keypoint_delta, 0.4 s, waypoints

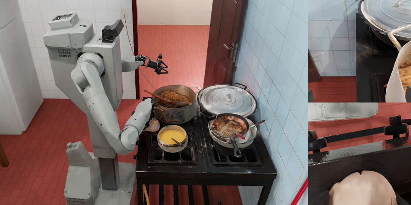R -70 1292 1596, -15 98 16, 18 -13 97, 55. L 98 1059 2007, 93 37 -2, -2 0 -100, 89. Camera 1320, 0 56 83, 100 0 0

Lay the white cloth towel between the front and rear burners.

R500499501503497519496502481 L500500500
